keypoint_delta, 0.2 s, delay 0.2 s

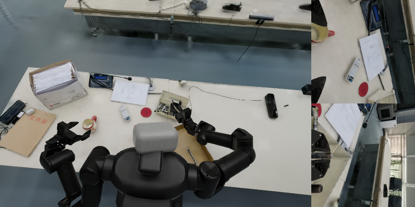R 149 1146 604, -41 30 86, 90 -1 43, 13. L -424 1067 402, 37 58 72, 88 4 -48, 92. Camera 1304, 2 88 47, 100 -2 0

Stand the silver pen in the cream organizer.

R501512497512501505490501495
